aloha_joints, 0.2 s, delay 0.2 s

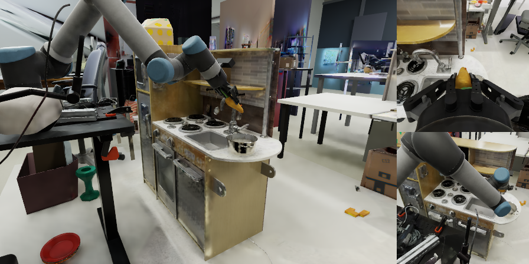R joints -223 -41 90 -171 -60 -38, 744 -341 278, 68 5 -73, 7 -100 0, 33. Camera 150 -1117 437, 46 84 -30, 87 -48 0
[-3.891, -0.721, 1.571, -2.988, -1.048, -0.661, 0.38]

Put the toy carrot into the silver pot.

[-3.948, -0.595, 1.472, -2.948, -1.112, -0.682, 0.00]
